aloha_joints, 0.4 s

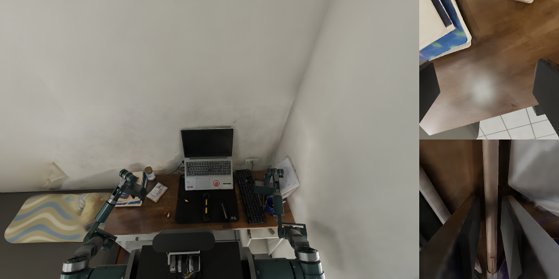R joints -62 75 94 -72 8 107 5, 522 -454 14, -10 -4 -99, -24 -97 7, 14. L joints -119 -71 120 -102 -33 116 -15, 491 402 136, 0 0 -100, -34 -94 0, 62. Camera -105 -67 1266, 70 -1 -71, -3 -100 -2
[-2.068, -1.239, 2.086, -1.774, -0.568, 2.024, -0.269, 0.78, -1.083, 1.307, 1.643, -1.261, 0.141, 1.868, 0.080, 0.18]

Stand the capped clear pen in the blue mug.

[-2.068, -1.239, 2.086, -1.774, -0.568, 2.024, -0.269, 0.78, -1.083, 1.308, 1.643, -1.261, 0.140, 1.868, 0.079, 0.00]
